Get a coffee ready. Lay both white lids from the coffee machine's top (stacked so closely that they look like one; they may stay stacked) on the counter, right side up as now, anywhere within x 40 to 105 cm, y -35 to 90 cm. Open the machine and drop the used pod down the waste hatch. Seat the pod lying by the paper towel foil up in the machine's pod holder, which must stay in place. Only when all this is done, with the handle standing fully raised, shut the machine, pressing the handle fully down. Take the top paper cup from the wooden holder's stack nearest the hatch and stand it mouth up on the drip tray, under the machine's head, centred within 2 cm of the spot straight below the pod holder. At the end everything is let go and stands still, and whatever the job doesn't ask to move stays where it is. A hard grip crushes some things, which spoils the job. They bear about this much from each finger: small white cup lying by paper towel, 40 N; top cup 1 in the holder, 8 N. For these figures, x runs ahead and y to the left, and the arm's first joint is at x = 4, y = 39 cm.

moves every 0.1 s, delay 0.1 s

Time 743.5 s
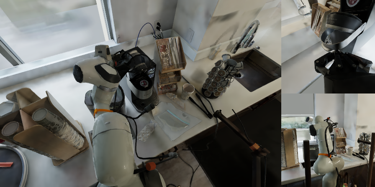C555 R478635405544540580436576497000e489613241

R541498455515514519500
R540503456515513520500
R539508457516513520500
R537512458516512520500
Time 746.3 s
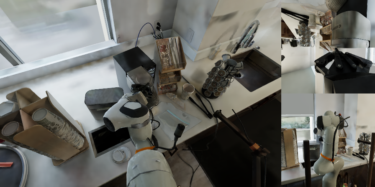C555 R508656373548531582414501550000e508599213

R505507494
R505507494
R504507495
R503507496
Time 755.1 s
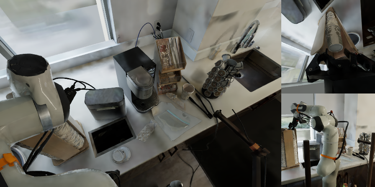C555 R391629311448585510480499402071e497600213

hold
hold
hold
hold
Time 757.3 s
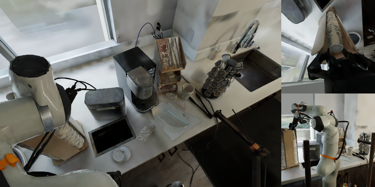C555 R392630312448585511480500402058e498600212

R500503501
R500505500
R500507500
R501509500
R501511499
R502512499
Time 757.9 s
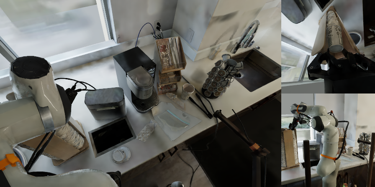C555 R391630313447584511479500402059e498600212

R502512498
R503511497
R503510496
R504510496
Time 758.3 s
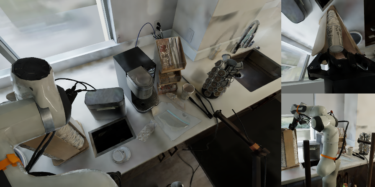C555 R391631313447584512479501402059e498600212

R504509496
R504509496
R504498497
R503487497
R503475497
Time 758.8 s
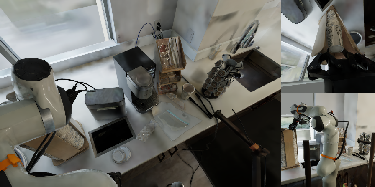C555 R391631313447584512479500402059e498600212

R503464497
R502456498
R501454500
R499465501
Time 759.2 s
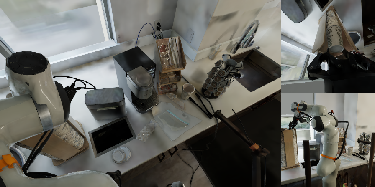C555 R392623311447584511479500402059e497600213

R498477502
R497486502
R497490501
R498490501
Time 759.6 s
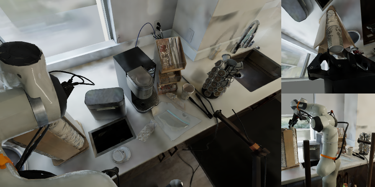C555 R392620312448584511479500402059e496600214

R499489500
R499488500
R499489500
R499492500
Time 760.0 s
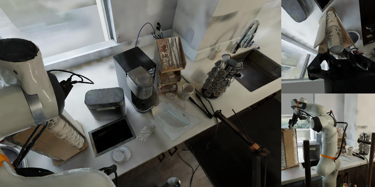C555 R392618312449585511479500402059e495601215

R499495500
hold
hold
hold
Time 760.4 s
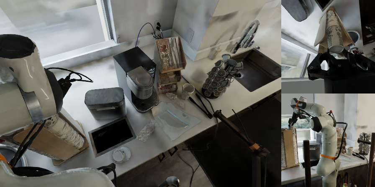C555 R392617312448585511479500402059e494601215

hold
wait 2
R503488499501500503500
R506475498502502506500
R509461497503503509500
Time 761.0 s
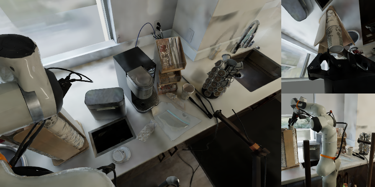C555 R392616312447584511479499402059e495601215

R512452496503504510500
R513449496504505512500
R513449496504505512500
R523463494503505509500
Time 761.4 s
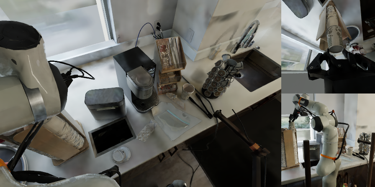C555 R396600311439578515475500403059e499600212

R533476492502506507500
R533487492502505504500
R539497490501506503500
R543503488502506501500
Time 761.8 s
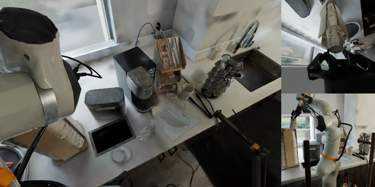C555 R406594310436575518471499404059e506599208

R542506488502506501500
R544511494502507500500
R545516501502509500500
R541518506502509500500
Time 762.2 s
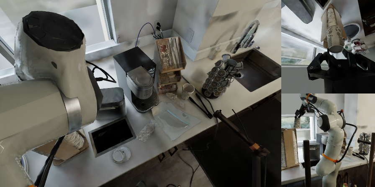C555 R417594309438575521466498406059e512598203

R534523516502510500500
R526527525502510499500
R521529531502510499500
R517531536502510499500
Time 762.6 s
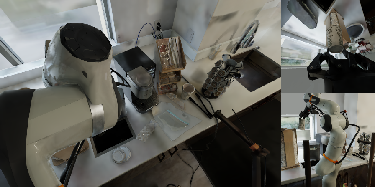C555 R426600314440575526458498409059e515599200

R515530541502511498500
R513529543502511498500
R511529545501511498500
R511529546501511498500
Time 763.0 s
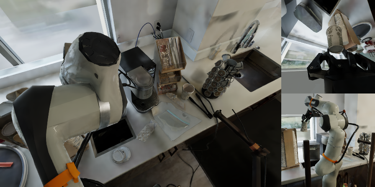C555 R430609327444576531448497414059e513598203

R511528546502510498500
R511527546502510498500
R511526546502510498500
R510524545502510499500
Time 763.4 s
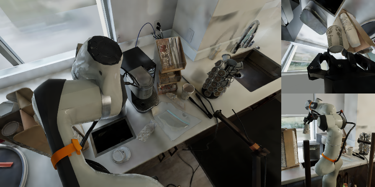C555 R433616337448578535442498419059e509599207

R509523546502510499500
R509522547502510499500
R508521547501510499500
R507523547501509499500
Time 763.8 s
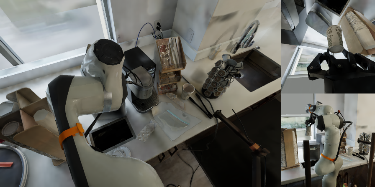C555 R437625350453579540434498425059e504600213

R505525547501509498500
R504525545501508498500
R502529542501507498500
R500532539500505497500
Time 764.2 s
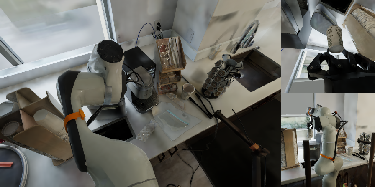C555 R439635361458581541428498430059e499602220

R499527532500504498500
R498529529500503497500
R497530527500502497500
R497527524500501497500
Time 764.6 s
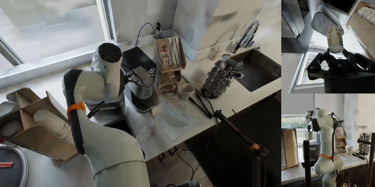C555 R439644367461583539427497432059e495604226

R497525522501500497500
R497522520501500497500
R497518517502499497500
R498515514503499498500
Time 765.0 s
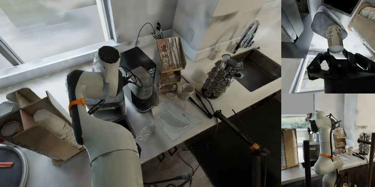C555 R438652371464586537425497433059e491606231

R498512511503498499500
R499509509504498499500
R499505507504498499500
R499504506504498499500
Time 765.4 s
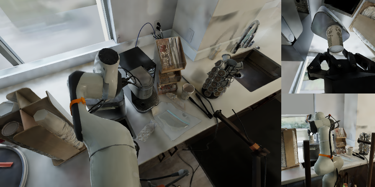C555 R438656373464586536425497434059e490608233

R499505504504498500500
R499507504504498500500
R500509503504498500500
R500507502504498499500
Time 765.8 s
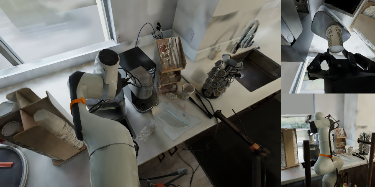C555 R438658373464586537425497434059e490608233

R500505502504498499500
R500503501504498499500
R500503501504498499500
R499503500504498499500
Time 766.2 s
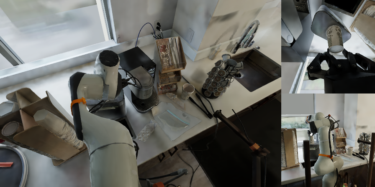C555 R438658373464586537425497434059e490608233

R499503500503498499500
R499503499503498499500
R499502497
R499502496
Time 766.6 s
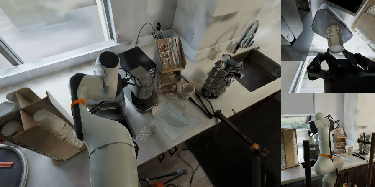C555 R438659375464585539426500433059e490608233

R500502495
R500502496
R501502497
R501502497
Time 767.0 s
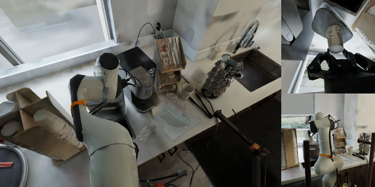C555 R438659374464584540426501432059e490607232

R501502498
R501502498
R501502499
R502502499
R502501499499500500529
R502501499499500500529
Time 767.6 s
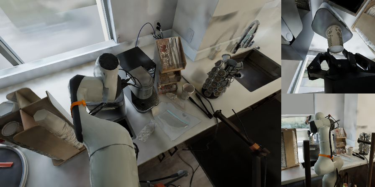C555 R437659374464584540427501432062e490607232

R501500500499500500525
R500494501500500500516
R500491503501500501506
R500491503
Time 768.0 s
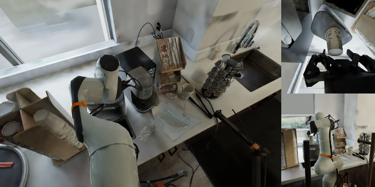C555 R438661373464585539426500432087e490607232

R499492503
R499495502
R499498502
hold
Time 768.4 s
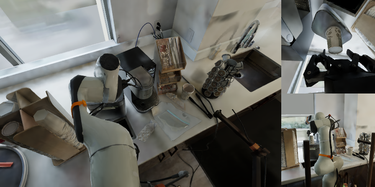C555 R438659373464585540426500432087e490607232

hold
hold
R499503503504500504500
R498505504508500509500
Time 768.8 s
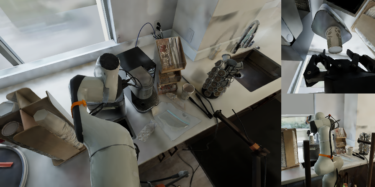C555 R437659373463584540426499432087e490607231

R498507505513500512500
R500510503516500514500
R501510498517500514500
R502508494517500514500
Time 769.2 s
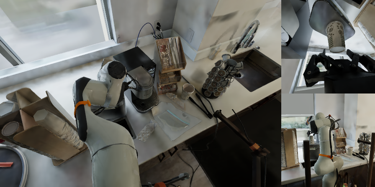C555 R436661377453573549427498432087e491606230

R503506491517501513500
R505504490517501513500
R506504490517501512500
R508504491517502511500
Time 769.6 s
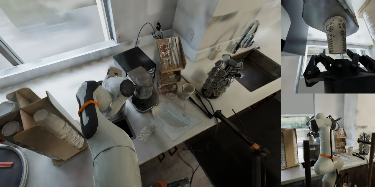C555 R434661377440553560428496431087e493605228

R509505492517502511500
R510506492517502510500
R510507492516503510500
R509508491515502510500
